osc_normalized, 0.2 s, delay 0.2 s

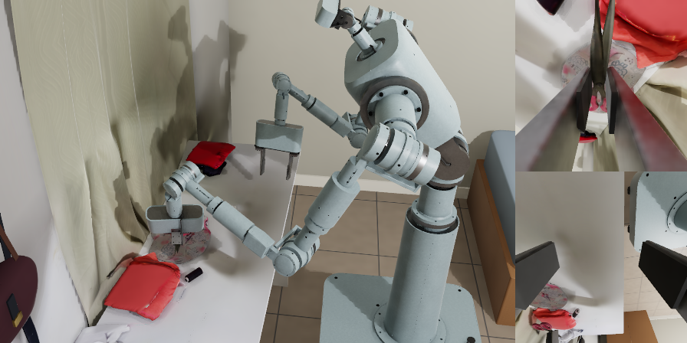R 475 -162 128, 4 24 -97, -98 17 0, 85. L 726 194 103, 12 -39 -91, 97 24 3, 14. Base. Head 0 66. Camera 288 1530 1298, 12 -82 -56, -99 -15 0

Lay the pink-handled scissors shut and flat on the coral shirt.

[0.000, 0.000, 0.000, 0.000, 0.000, 0.000, -0.93, 0.156, 0.229, -0.026, -0.048, -0.001, 0.094, 0.80, 0.000, 0.000, 0.000, 0.000, 0.000]
